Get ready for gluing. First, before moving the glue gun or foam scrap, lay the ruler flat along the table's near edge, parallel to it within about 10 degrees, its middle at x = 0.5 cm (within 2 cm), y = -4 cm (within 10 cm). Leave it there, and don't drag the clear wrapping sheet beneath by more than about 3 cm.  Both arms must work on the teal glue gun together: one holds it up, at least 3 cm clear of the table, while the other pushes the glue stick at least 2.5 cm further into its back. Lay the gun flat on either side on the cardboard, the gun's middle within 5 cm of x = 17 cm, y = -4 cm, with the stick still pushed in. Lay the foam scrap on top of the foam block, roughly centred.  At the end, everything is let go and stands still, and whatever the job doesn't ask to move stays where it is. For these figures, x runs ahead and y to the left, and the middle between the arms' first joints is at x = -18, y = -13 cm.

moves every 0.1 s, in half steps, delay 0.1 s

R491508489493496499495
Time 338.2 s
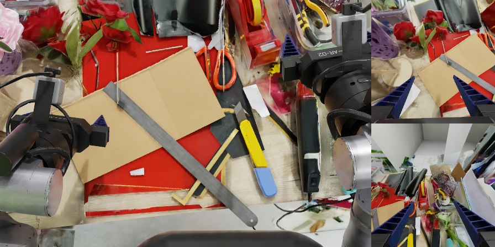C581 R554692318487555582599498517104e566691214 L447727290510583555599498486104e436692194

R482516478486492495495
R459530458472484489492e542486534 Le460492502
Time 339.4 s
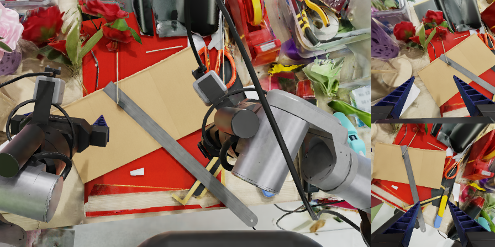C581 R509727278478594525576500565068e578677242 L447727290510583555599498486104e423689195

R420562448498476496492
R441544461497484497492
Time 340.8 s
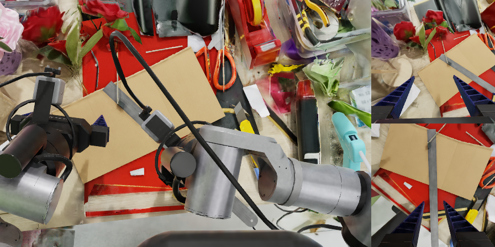C581 R496742273476595522568500573050e571679243 L447727290510583555599498486104e421688195

R496546504
R499530501
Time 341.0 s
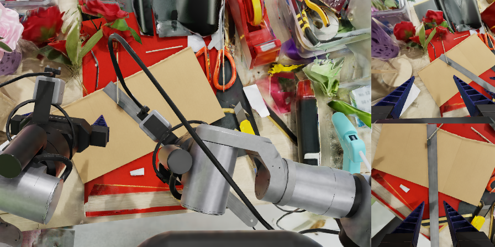C581 R495746273477595522568500573050e570680242 L447727290510583555599498486104e421688195

R497522500
R499520499
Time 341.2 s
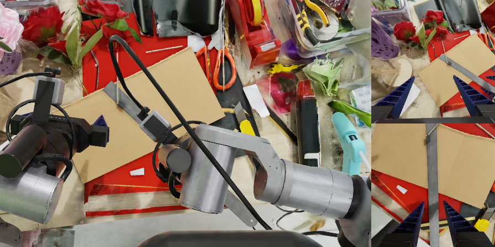C581 R495748273477595522568500573050e570680242 L447727290510583555599498486104e421688195

R501512499499500499462
R501504499499500499462
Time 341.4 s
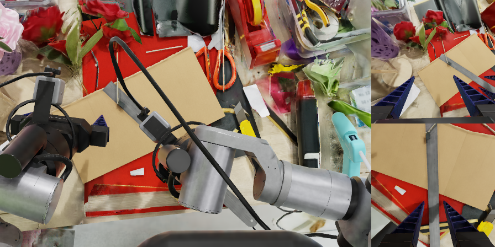C581 R495749273477595522568500573036e570680242 L447727290510583555599498486104e421688195

R499502499500500500477
R499500499500500500485
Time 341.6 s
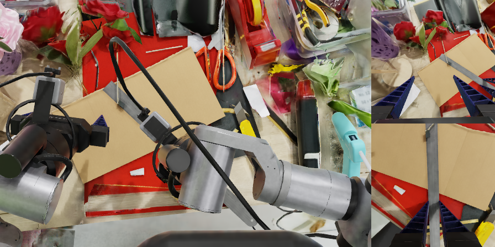C581 R495749273477595521568500573027e570680242 L447727290510583555599498486104e421688195

R499500499500500500485
R500500500500500500485
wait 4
R507492493
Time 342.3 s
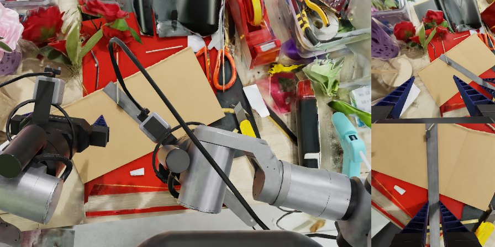C581 R495749273477595521568500573027e570680241 L447727290510583555599498486104e421688195

R513484485
R505472470500492500490
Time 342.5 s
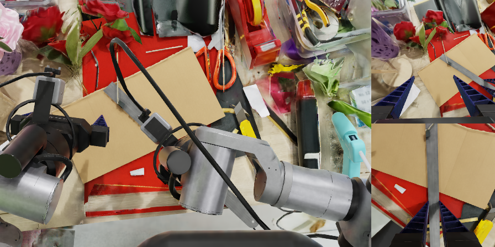C581 R497747271477595521568500573027e571680241 L447727290510583555599498486104e421688195

R495464458500482500490
R471476448499454501490
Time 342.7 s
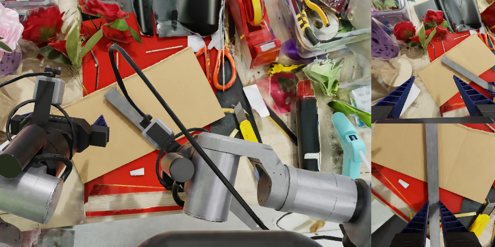C581 R496745267476595520564500577027e572680242 L447727290510583555599498486104e421688195

R453492448501432501490
R447498451501426501490
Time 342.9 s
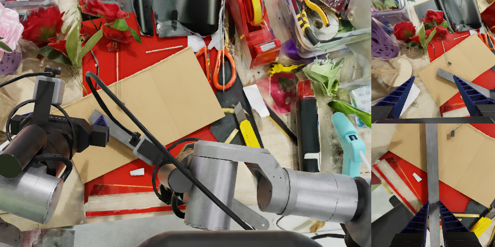C581 R492744261472595513542500591028e571679244 L447727290510583555599498486104e421688195

R447500448500426500490
R455502460503436500490
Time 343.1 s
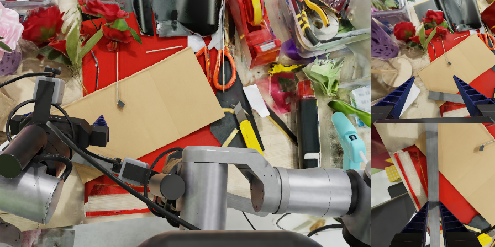C581 R486744255469595504515501599028e568677247 L447727290510583555599498486104e421688195

R460504464500442500490
R468516479500468500490
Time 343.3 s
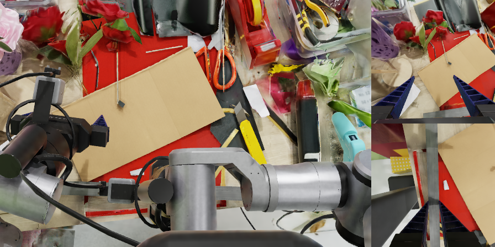C581 R481745250469595497491501600028e564675250 L447727290510583555599498486104e421688195

R476524494501494501490
R489526498
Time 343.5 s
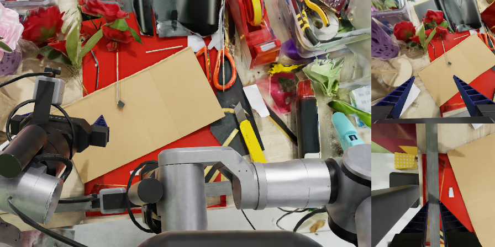C581 R479747250468595497490500599028e562676250 L447727290510583555599498486104e421688195

R496522499
R500512500
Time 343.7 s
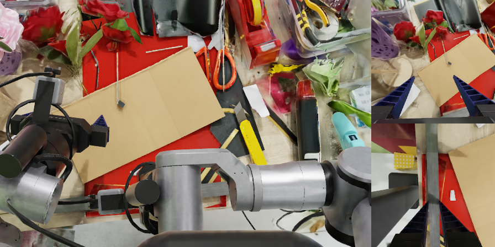C581 R479749250468595497490500599028e562676249 L447727290510583555599498486104e421688195

hold
hold
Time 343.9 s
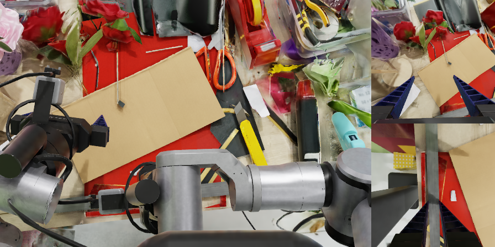C581 R479749250468595497490500599028e562676249 L447727290510583555599498486104e421688195

hold
R499500499500500500517
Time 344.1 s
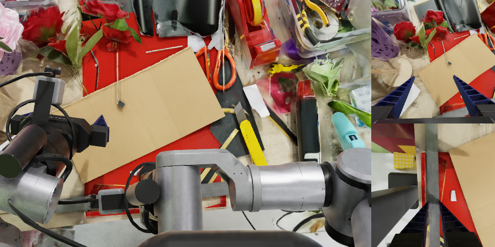C581 R479749250468595497490500599028e561676249 L447727290510583555599498486104e421688195

R499500499500500500517
R500500500500500500512
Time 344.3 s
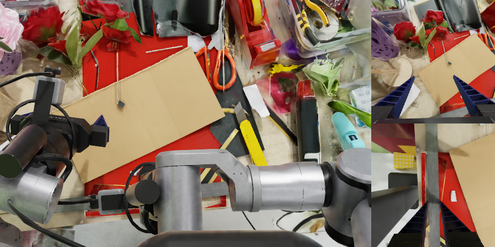C581 R478749250468595497490500599042e561676249 L447727290510583555599498486104e421688195

hold
hold
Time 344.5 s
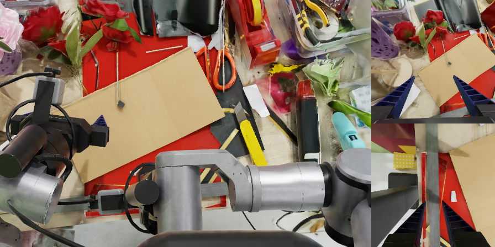C581 R478749250468595497490500599043e561676249 L447727290510583555599498486104e421688195

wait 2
R503484503
R506470505
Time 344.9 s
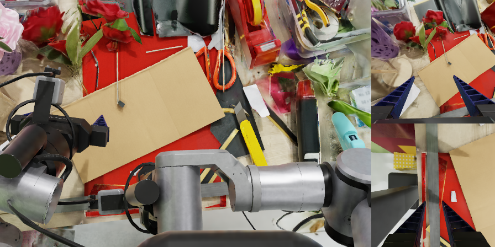C581 R479749250469595496490501599043e562676249 L447727290510583555599498486104e421688195

R532446515500514497500
R561430522497528495500
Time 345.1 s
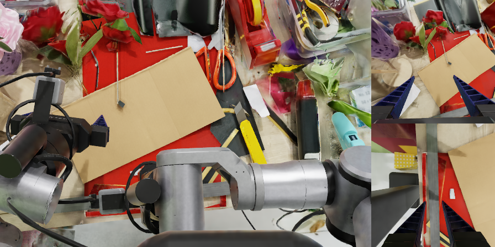C581 R482744251470595497495501600043e564675250 L447727290510583555599498486104e421688195

R585438528495540493500 L516500506497498497495
R604452531497550492500 L532502512493498496495
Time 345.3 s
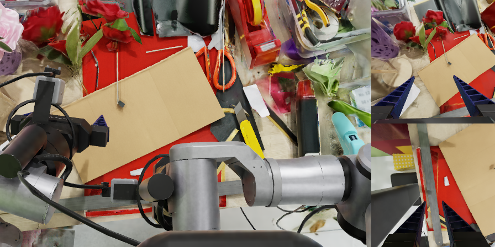C581 R495736255474597501515503599043e573673250 L449728291510584554599496487101e423689198

R612458527495554490500 L568504526487496491492e521510575
R611458526495552490500 L597504535481492486492e533508604
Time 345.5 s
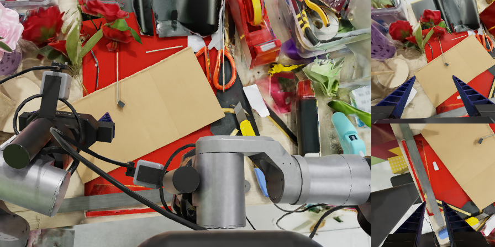C581 R507732258479598504535504593043e581671248 L457728293512586549599491491095e425690207

R612458530495552490500e582454495 L618504538476492484492
R612458530495554490500e582442498 L624506535475492483492
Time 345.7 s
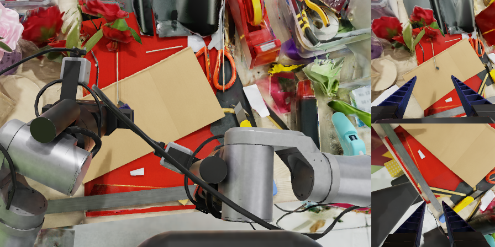C581 R520729260484599505554505584043e589666248 L470729297516589542599484495089e433691218

R611456534498552490500 L628506528475492483492e564486594
R614458531495552490500 L629508518475490483492e556476587
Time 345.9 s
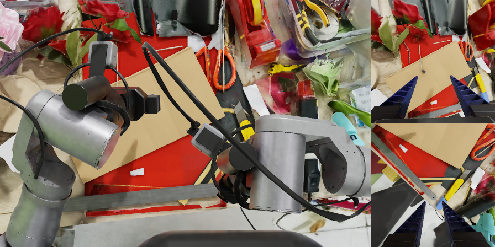C581 R529725263488599506566504575043e595662246 L480729299520591536598479500085e438689225

R615462530495554490500 L628508509475488486492
R617464531497556489500e571422477 L629510502477484487492
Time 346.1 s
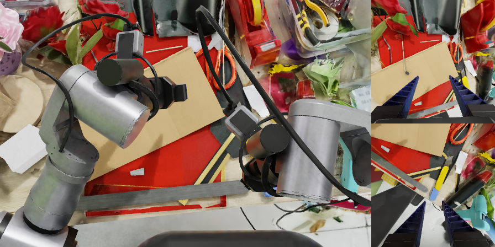C581 R544721266494600505583502555043e605654243 L497730301524593527596472509077e448687233

R618472527494552492523e570412469 L629510494477482487492
R621476532495548493523 L628510485477484487492e535460563
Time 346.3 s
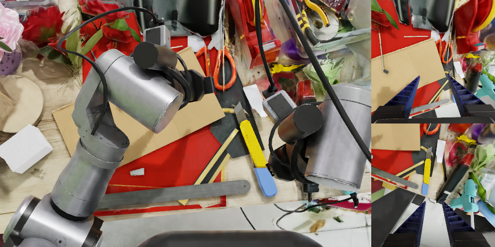C581 R554718269497600504590501543054e610648240 L508731300527594522594469517073e452684238

R615486524496546496511 L618510482480486490492
R609492519496542499500 L606512480481486494492
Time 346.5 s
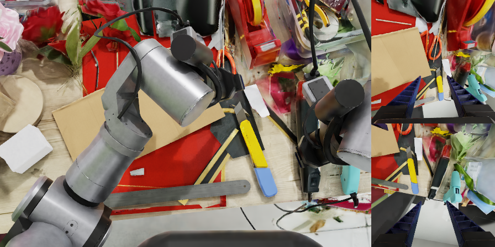C581 R569717272499600502597500523065e617640234 L524732298531594515590466527066e457679245

R563496510497524500500e521468473 L561506485490492496492e509466541
R533496508499514499500 L528504493497498500492
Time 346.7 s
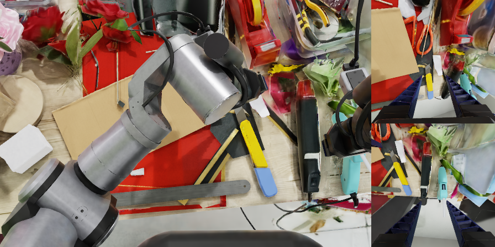C581 R574716272500600501599500516065e619637231 L529732296532594513589466530060e457676248

R513498503500506500500e503492497 L510506498497498500492e497486516
R522498506500508500500 L525502493496498499492
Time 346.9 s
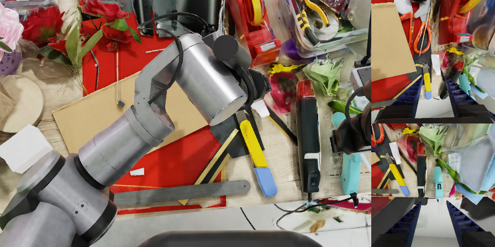C581 R576716273500600501599500514065e619636231 L531732295533594512589465531055e458675249

R514498502 L511502499499498501495
R506498502 L508500497
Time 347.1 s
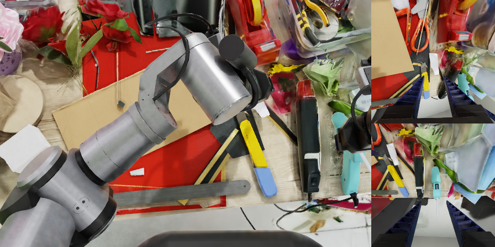C581 R578716273500600501599500512065e619636230 L532733295532594511589466532051e458674250

hold
hold
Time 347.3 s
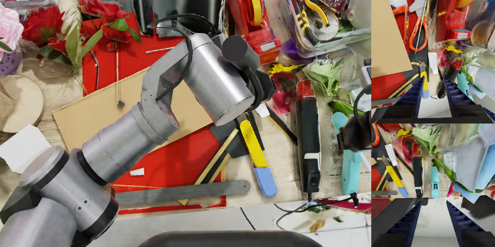C581 R578716273500600501599500512065e619636230 L532733295532594511588466532051e459674250

R501512501500500500494 L506516502500500500495
R506526502500500500494 L510532504500502500495
R504520498e500510497 L507522498500502500492e495490512
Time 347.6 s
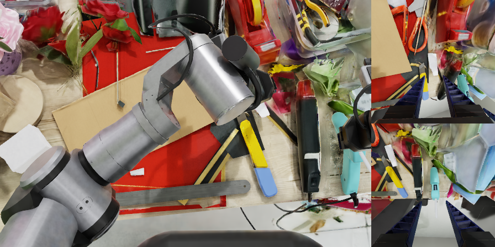C581 R578719274500600501599500512060e619636230 L533736296532594511589466531047e459674250

R504544498 L510528501500500500493e497484516
R503540500e496520499 L505522507e501486514
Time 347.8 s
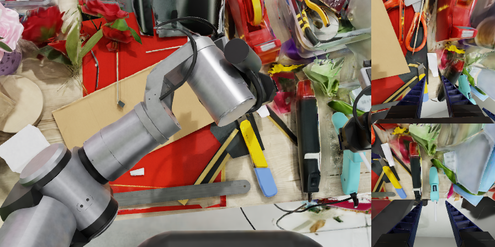C581 R579723274500600501599500512060e619639229 L535739296533594511588465531040e459672252

R504554493 L509534502
R503560500 L510536506
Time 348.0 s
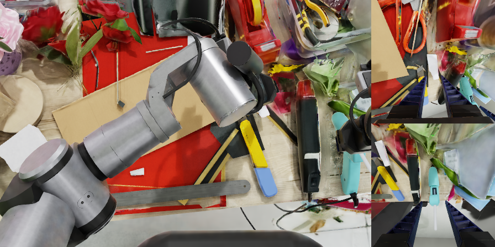C581 R579727274500600502599500512060e618641229 L535741297533594512588465532040e460672252

R499538492e494522498 L504524498e505486512
R500530497 L506518502e503480518
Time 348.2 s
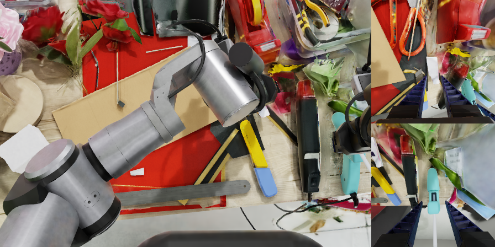C581 R579732273500600501599500511060e618644229 L537744297533594511588465532040e460670254

R500522503e494512500 L500514506e504484514
R498520496 L501516501
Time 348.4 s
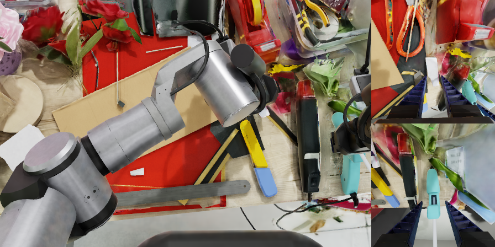C581 R580735273500600501599500511060e617645229 L537746297533594511588465532040e460669255

R499510501e497506500 L502510504e506488508
R499516499 L506514500
